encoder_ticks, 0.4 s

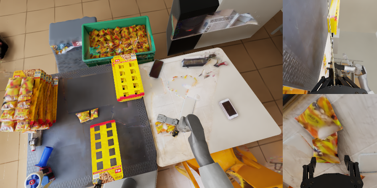R joints 62 29 -81 -50 -4 32 67, 510 -254 34, 0 1 -100, 98 -21 0, 67. L joints 69 -2 3 -108 -83 10 -41, 173 137 97, 96 -21 -17, 19 7 98, 2. Camera 431 -52 907, 30 5 -95, 14 -99 -1
2757,2379,1127,1474,2004,2411,2816,67,2831,2027,2086,818,1107,2158,1580,2

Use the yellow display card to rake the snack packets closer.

2757,2379,1127,1474,2004,2411,2816,68,2778,2052,2160,968,1110,2051,1461,0
